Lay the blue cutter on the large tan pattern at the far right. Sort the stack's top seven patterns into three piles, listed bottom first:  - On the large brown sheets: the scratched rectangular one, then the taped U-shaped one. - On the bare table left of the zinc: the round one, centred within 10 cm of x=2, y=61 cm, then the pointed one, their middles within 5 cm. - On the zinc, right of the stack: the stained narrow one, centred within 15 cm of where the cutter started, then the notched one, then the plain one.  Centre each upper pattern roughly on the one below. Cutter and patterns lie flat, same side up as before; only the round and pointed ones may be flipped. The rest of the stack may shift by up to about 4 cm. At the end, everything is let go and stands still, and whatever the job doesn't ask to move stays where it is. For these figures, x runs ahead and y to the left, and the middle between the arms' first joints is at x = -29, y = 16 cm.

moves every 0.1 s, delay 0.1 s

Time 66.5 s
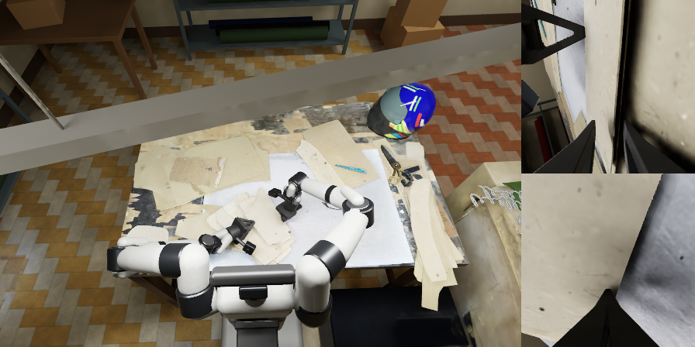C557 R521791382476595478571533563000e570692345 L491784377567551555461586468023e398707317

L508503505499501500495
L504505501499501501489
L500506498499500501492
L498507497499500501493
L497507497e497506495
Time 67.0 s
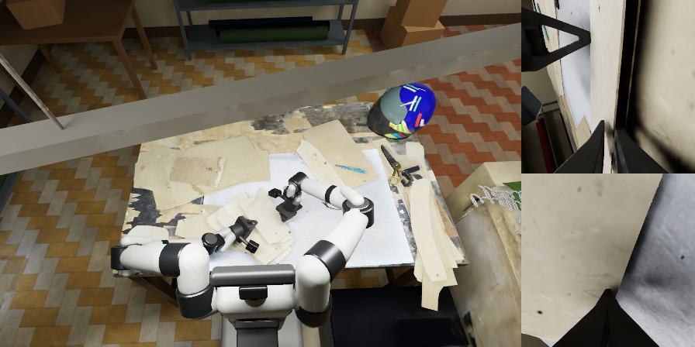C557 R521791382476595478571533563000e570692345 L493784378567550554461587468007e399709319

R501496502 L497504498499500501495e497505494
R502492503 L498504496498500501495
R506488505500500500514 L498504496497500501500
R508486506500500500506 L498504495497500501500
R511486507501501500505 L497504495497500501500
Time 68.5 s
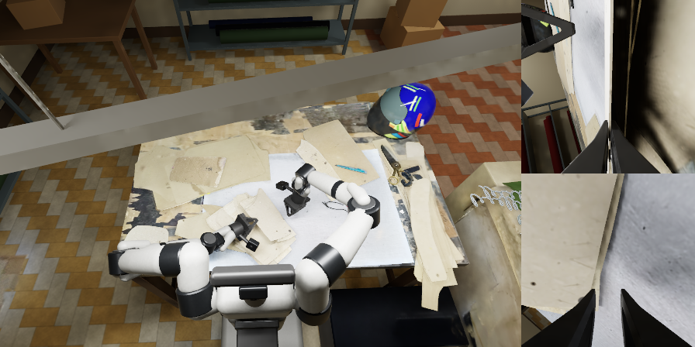C557 R528782386476594477571533563021e572685343 L494779379569545556465589471002e397711316

R501497503 L501492499501500499499
L501490498501500498499
L500491498
L498493499500500499499
L499492498500501498499
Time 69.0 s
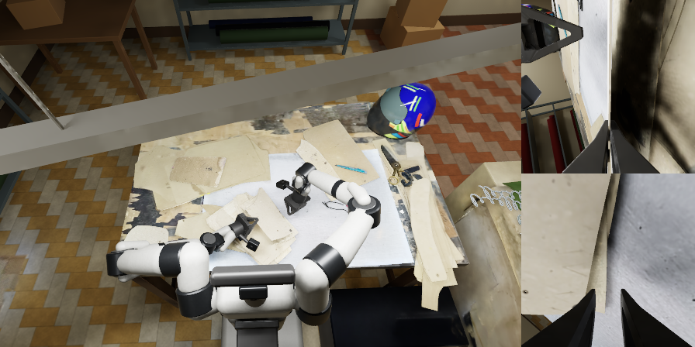C557 R529781386476594478571533563021e572685342 L494776378570543557467590472002e397710315

L500492498
L501492498500501498499e497500495
L501492498e497501495
L500495497501501499500
L500499494
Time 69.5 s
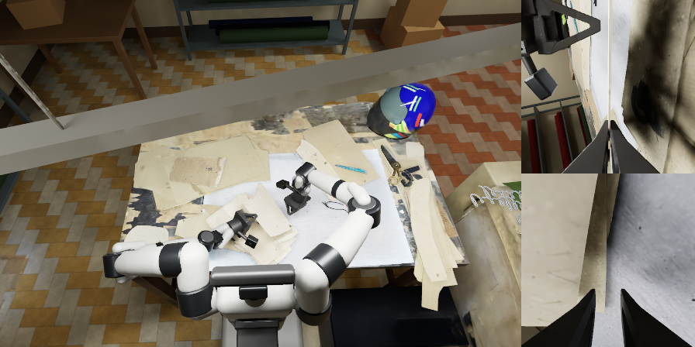C557 R529781386476594478571533563021e572685342 L493771380571540558469592475002e395709313

L502497495
L503496495
L502497495499501499500
L501497496
L501496496500501498500
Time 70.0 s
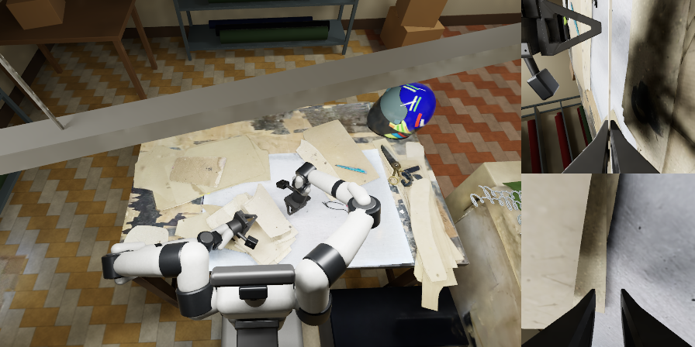C557 R529781387476594478571533563021e572685342 L493770379571539558470592475002e395708313

L501495495
L501496495
L502496495
L502497496
L502498496
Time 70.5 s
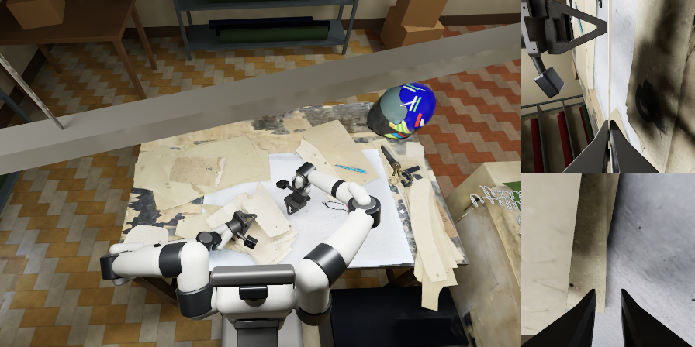C557 R529781386476594478571533563021e572685342 L493768379572537559471593476002e395707312

L502500496
L502500496
L502500496
L502500496
L501501497
L501501498
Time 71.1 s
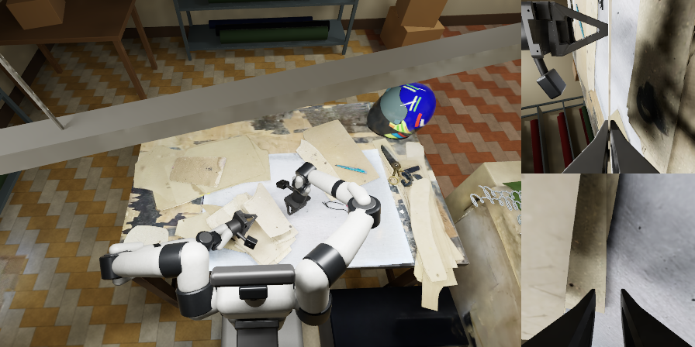C557 R529781386476594478571533563021e572685342 L493768378572537558471593476002e395707312

hold
hold
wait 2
L486496496499498501499
L472492493498497502499
L463491493498496503499
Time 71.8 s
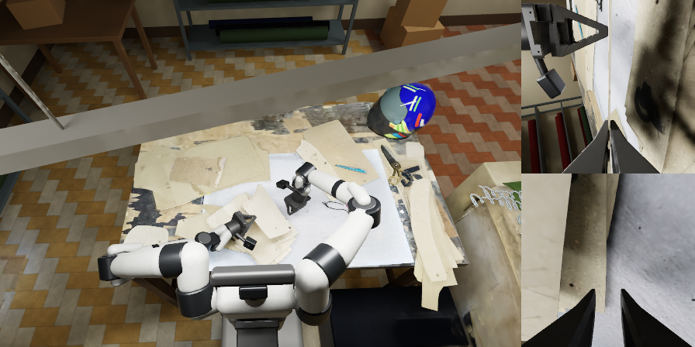C557 R529781387476594478571533563021e572685342 L491767376572539558471592474002e394704310

L462491495498496504499
L463491493498496503499
L463490494498496503499
L463491493498496504499
L463490493498496504499
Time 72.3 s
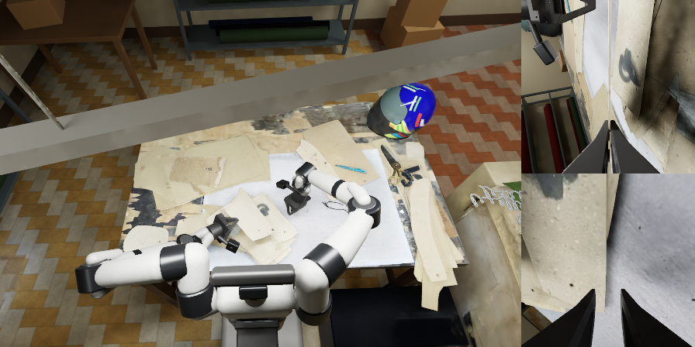C557 R529781387476594478571533563021e572685342 L473763372566546560468589467002e392688299

L464490493498496503499
L463491493498495503499
L463492493498495503499
L464492493498495503499
L462494494498495503499
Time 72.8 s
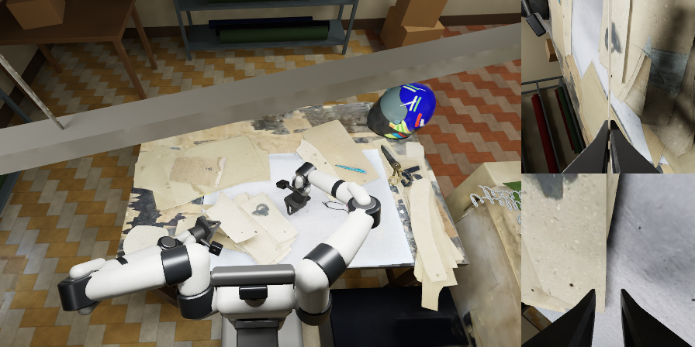C557 R529781387476594478571533563021e572685342 L455758367559552561466585460002e394674286

L460495493498494503499
L460497494498493504499
L460497494498493503499e509491477
L460498493498493502499e508494478
L461495499500494504499
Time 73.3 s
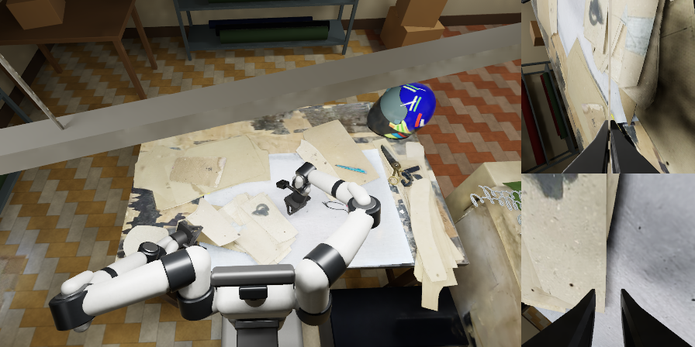C557 R529781387476594478571533563021e572685342 L439758361551558563467581452002e398667278

L464494501500494503499
L459500495498493503499
L457500495499492503499
L460500496499492502499
L460502495499491502499
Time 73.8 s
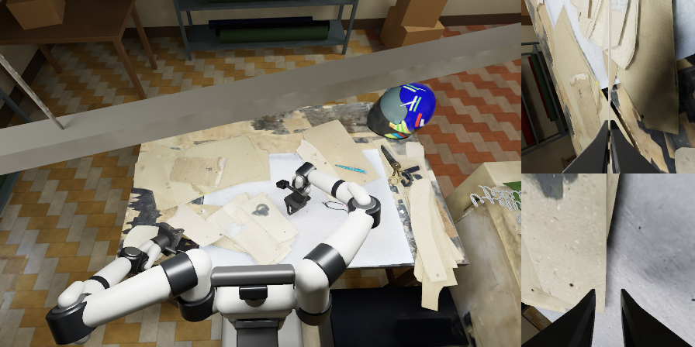C557 R529781387476594478571533563021e572685342 L423757358543561567470579447002e401664272

L459502496499491502499
L460504494499491502499e501502493
L459504494499491502499e500503494
L461502496499492502499
L463500500500493502499
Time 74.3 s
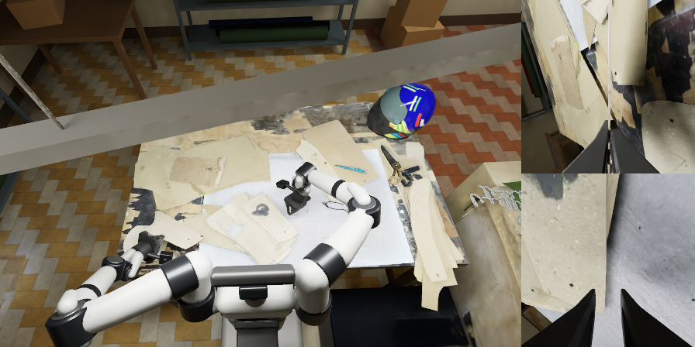C557 R529781387476594478571533563021e572685342 L404759354530565570477576439002e402663269

L461503496499492501499
L462504495499491501499
L462505495499491502499
L462506496499492502499
L466505497499493502499
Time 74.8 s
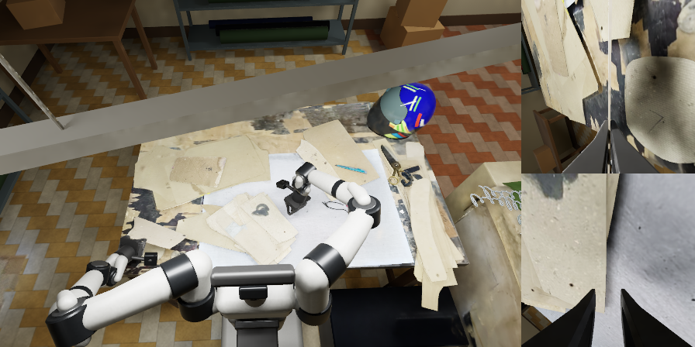C557 R529781387476594478571533563021e572685342 L384761350518567572486574434002e401664271

L475512498499495501499e494509508
L481519499500496500499e492512513
L488524493498499501499
L492522491497500502499
L493528483494500503499
